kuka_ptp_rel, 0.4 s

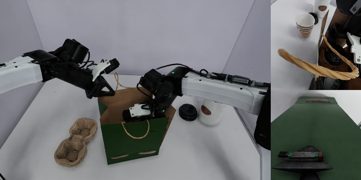R joints 50 114 100 -62 -14 -53, 250 -36 143, -5 33 -94, -97 -25 -4, 76. L joints -33 91 83 -39 31 18, 309 95 261, 19 -74 -64, -91 -38 16, 2. Camera -149 14 676, 75 -1 -66, 2 -100 3

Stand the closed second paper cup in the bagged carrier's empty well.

R: PTP_REL {A1 0.00, A2 1.82, A3 0.04, A4 -0.09, A5 0.02, A6 0.00}
R: GRIP(74.8)
L: GRIP(0.9)
